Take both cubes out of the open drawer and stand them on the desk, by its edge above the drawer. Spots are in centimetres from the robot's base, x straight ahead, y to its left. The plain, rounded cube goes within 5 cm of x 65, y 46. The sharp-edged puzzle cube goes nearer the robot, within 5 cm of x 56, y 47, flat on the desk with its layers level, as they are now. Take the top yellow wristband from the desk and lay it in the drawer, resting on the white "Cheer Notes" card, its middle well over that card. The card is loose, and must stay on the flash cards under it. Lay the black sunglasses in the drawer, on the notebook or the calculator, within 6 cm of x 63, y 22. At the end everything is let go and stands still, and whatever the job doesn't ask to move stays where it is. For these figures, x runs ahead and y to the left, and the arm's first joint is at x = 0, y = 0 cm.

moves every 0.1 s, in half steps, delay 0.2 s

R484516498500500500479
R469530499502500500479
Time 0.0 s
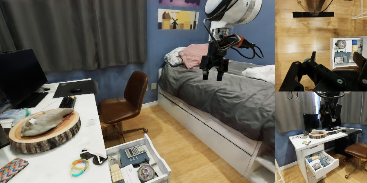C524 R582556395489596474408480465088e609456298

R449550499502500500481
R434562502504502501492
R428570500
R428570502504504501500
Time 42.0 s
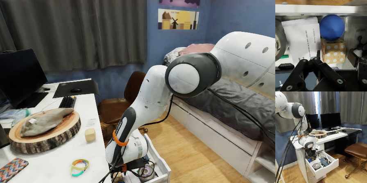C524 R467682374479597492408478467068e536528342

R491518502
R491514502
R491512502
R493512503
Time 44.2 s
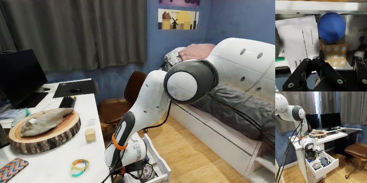C524 R465685374479597492408477467059e536532342

R502498502500500500460
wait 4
R500484500
R498472502499500504490
R502454500496500509490
R508442500495500515490
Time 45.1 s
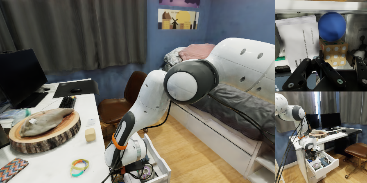C524 R465685375479597493408477467058e536531342

R513434499492498519490
R516428504493498523490
R521420505496498518490
R527412506499498512490
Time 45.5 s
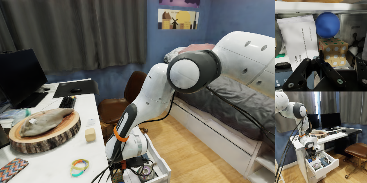C524 R465678375474596489409472468058e539526346

R522432501503498507490
R513452495505498505490
R507474489
R502488490
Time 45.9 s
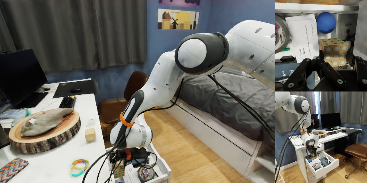C524 R468669378469594487411467469058e546518352

R501496494
R500496500505500505490
R498496500
R498496502
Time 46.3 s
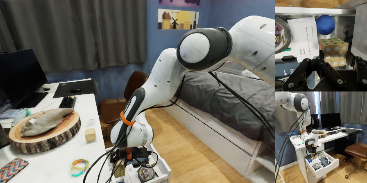C524 R469667376469594487411467468058e547516352

R497496503
R499498504
hold
hold
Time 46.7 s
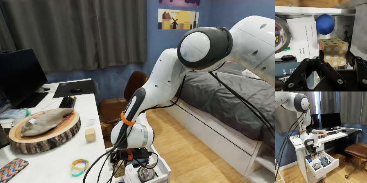C524 R468667376468594489412466468058e547516352

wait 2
R500476500
R503454503
R507428506
R509408506
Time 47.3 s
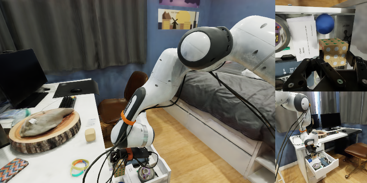C524 R468666377467594489412465468058e548514352

R514398503
R516394500495500495490
R519396496494502490490
R519396496496502489490
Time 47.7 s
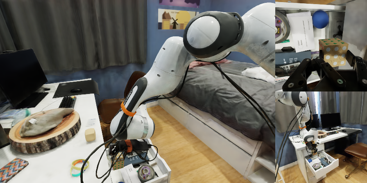C524 R467654379466594491413465467058e550506350

R517398498497502485490
R515400497500502484490
R509400496500502484490
R507400497502502484490
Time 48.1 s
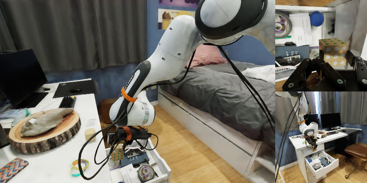C524 R468639380468594490412466467058e553494344

R501404496502502484490
R495406497502502484490
R477416493502502484490
R461426491501502486490
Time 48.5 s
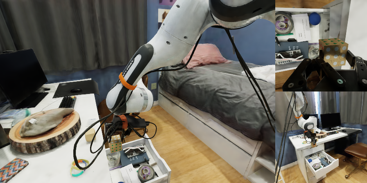C524 R466624380472596491410470467058e555485336

R439446490501502488490
R422464491501502488490
R413486493500502490490
R405504495502502490490
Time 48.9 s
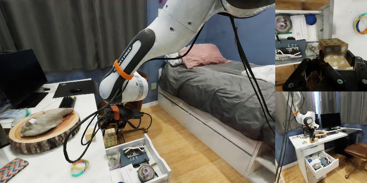C524 R460612377475596492410474466058e555481330

R406526497502502492490
R414540501502502492490
R429544507502502492490
R446550512502502490490
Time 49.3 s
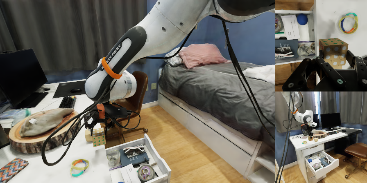C524 R448609373475596492410474466058e550484328

R462550516502502490490
R472546516502502490490
R478542516502502492490
R480534514502502492490
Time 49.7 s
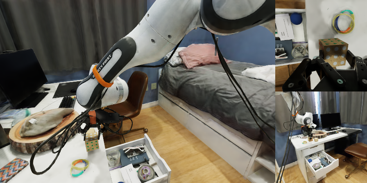C524 R441615372476597491409474467058e545490329

R485530513504502493490
R487530511504502493490
R490530510504502493490
R491532512504502493490
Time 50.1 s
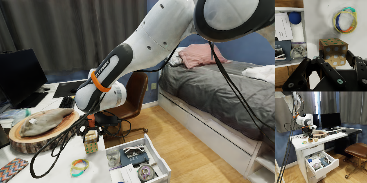C524 R439618372476597491409474467058e543493330

R491526512504502493490
R491522514503502495490
R491516514503502495490
R491514514505502495490
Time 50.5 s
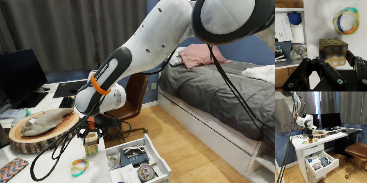C524 R439621372477597490409475467058e542495330

R491512514505502495490
R491512514505502495490
R492512510503502495490
R495510505
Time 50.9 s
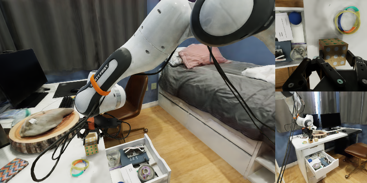C524 R439621373477597491409475467058e542495330

R498508502
hold
hold
R504498499
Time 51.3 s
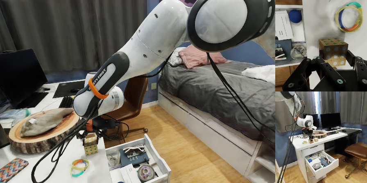C524 R438623374479597493408477467058e540498330

R504498499
R502498498
R502498498
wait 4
R502498498500500500518
R502498498500500500518
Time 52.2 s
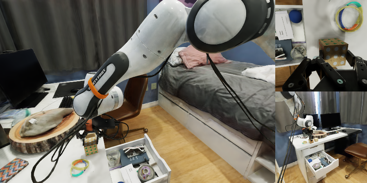C524 R438623374479598493408478467058e540498330

R502498498500500500518
R502498498500500500512
hold
hold
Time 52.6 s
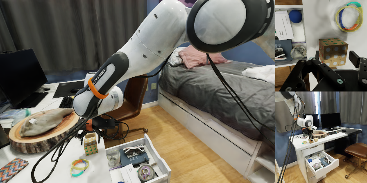C524 R438623374479598493408478467075e540498330

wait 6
R508478500
R512456503
R512436490495502497512
R511424478488506491512
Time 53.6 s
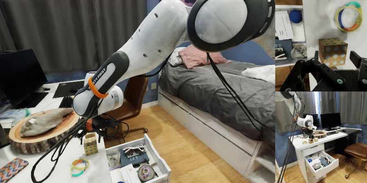C524 R438622374479597493408478467077e541497330

R499446451479512485510
R484472433472518479500
R477496448479514485500
R463518447480514487500
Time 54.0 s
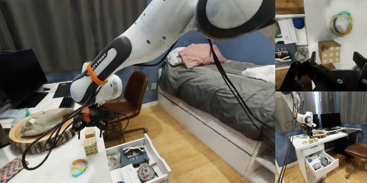C524 R440612370485598487406481472088e543492328

R458534451480512489500
R455542453479512491500
R456538468484510496500
R458538476488508499500
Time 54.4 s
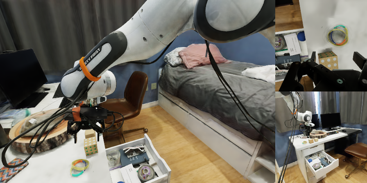C524 R440611361493597478403488479088e542494327

R461536481490506500500
R463532481492504500500
R465530484491504502500
R465530484493504503500
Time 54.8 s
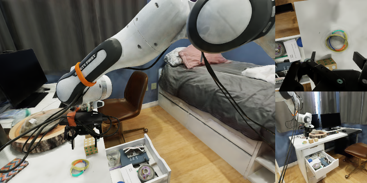C524 R438616358495597475402491482088e539498328

R467528484493504503500
R469528485493504503500
R469528485491504502500
R470522487493504503500
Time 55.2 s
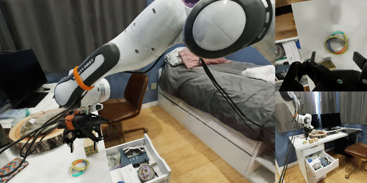C524 R437618356496596474402492483088e538500328

R471518491493502505500
R471514493495502505500
R473512494495502505500
R473512494495502505500
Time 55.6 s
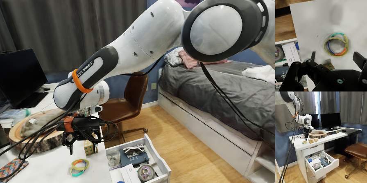C524 R437620355497596473402492484088e537502328

R473512494495502505500
R477512495495502503500
R484508498
R490504500
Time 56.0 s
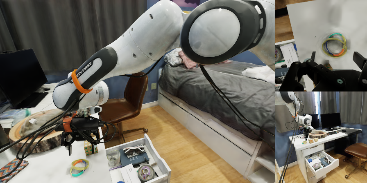C524 R435621354496596472402491485088e536503328

R496500501
hold
R502496500
R504496499
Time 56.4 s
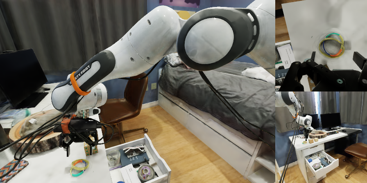C524 R433622354495595470402490486088e535506329

R504498499
R504498499
R504498499
R504498499
R504498499
R504498499
R503514495500498500500
R502526492
R502530492
R500536492
R495536493502498502500
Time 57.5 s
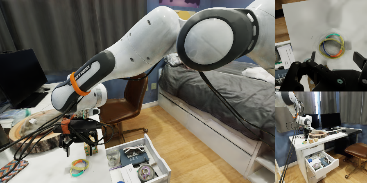C524 R433623354495595470402491485088e535506329

R493534494
R490528498
R488526499503500505500
R485526501505500505500
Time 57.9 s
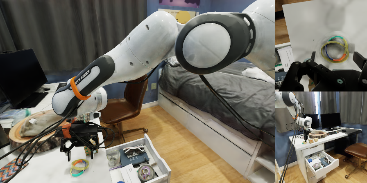C524 R435626352497595469402492484088e534508329

R485528501505500505500
R484530500505500505500
R484526500505500505500
R483522502505500505500
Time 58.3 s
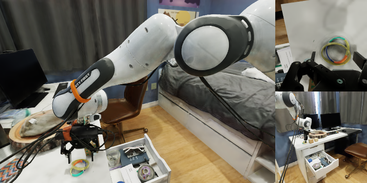C524 R435628351497595469402492484088e534509329

R483516504505500505500
R485512505505500505500
R482510506505500505500
R482510506505500505500
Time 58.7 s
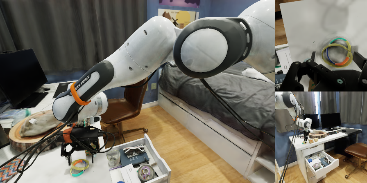C524 R435630351497595469402492484088e534510329

R487510505
R491508504
R495506503
R497502503
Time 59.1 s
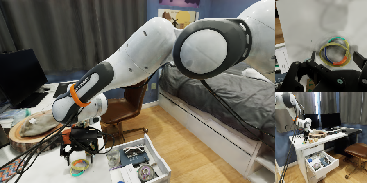C524 R434631351496595470402490484088e533510329

R499500504
hold
hold
hold
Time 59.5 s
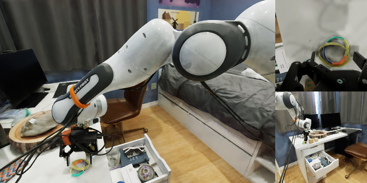C524 R433632351495595470402490484088e533511328

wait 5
R502500498500500500460
R502500498500500500460
R502500498500500500460
R502500498500500500460
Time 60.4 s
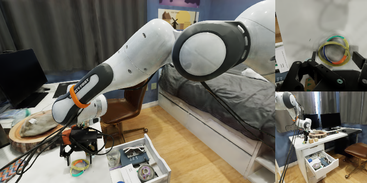C524 R433631351495595471402490484081e533511328

R502500498500500500460
R502500498500500500460
R502500498500500500460
R502500498500500500460
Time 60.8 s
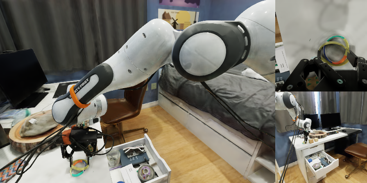C524 R433631352495595471402490484066e533511328

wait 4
R502484498
R502470498
R502444498
R502420498
R506428499
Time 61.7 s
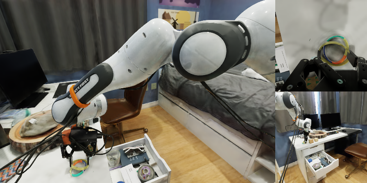C524 R432631351495596471402489484066e533510328

R513446497
R515470495
R517486496497502495490
R515492495497502495490
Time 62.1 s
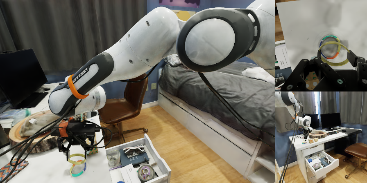C524 R431623352493596472402488483066e535506328

R513490497
R509486498
R504486499
R502488498
